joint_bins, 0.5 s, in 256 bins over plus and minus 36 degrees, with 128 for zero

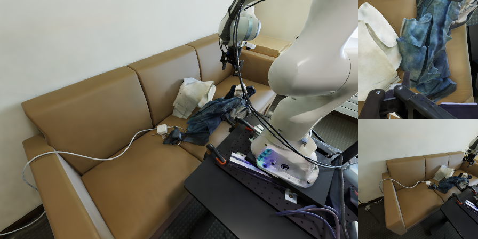R joints -39 22 -2 -127 4 150 -123, 421 -367 410, 1 0 -100, -97 22 -1, 89. Camera 3 495 876, 51 -51 -69, -71 -70 0

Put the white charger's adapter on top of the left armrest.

131 128 125 128 130 127 127 255
